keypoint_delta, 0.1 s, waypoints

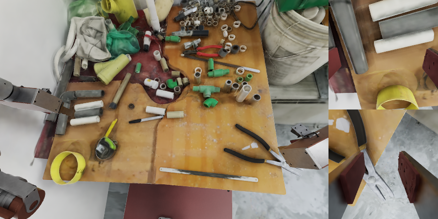R 288 530 62, -10 99 7, 90 6 42, 35. L -452 483 193, 2 100 3, 99 -1 -16, 84. Camera 589, -14 93 35, 99 15 0

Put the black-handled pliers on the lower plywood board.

R462506545509496448494504484 L500500500
